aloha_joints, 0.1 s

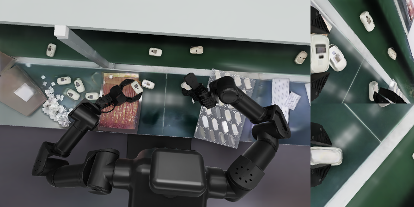R joints -46 -50 55 -118 -117 70 -56, 365 -121 39, 22 20 -95, 67 -74 -1, 39. L joints 36 60 12 -137 38 33 -22, 346 176 62, 48 -61 -63, -79 -62 0, 77. Camera 265 67 1007, -1 0 -100, 7 -100 0
[0.625, 1.040, 0.216, -2.385, 0.668, 0.575, -0.380, 0.72, -0.802, -0.876, 0.962, -2.061, -2.039, 1.219, -0.980, 0.37]

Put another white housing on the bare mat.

[0.390, 0.971, -0.059, -2.486, 0.661, 0.746, -0.210, 0.61, -0.803, -0.988, 0.952, -2.176, -2.136, 1.156, -1.033, 0.37]
